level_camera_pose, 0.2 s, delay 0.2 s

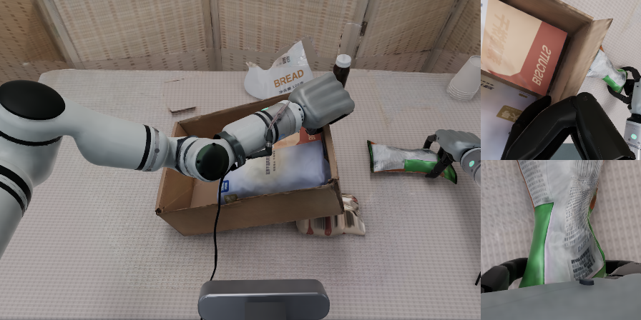R 439 689 478, -37 93 5, 21 4 98, 65, tips -5 95 126, -15 147 141, -19 80 84, -35 83 78, -48 85 62. L 159 510 456, 34 94 2, 87 -32 37, 14, tips 24 98 112, 48 111 132, 34 80 72, 52 83 65, 65 78 56. Camera 713, -2 81 59, 100 3 0
R610672370463593505521504598065t500500500i500500500m500500500r500500500l500500500 L540627364534594502587468537014t500500500i500500500m500500500r500500500l500500500

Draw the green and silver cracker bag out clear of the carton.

R612673369464593505521503598020 L540627364534594502587468537000
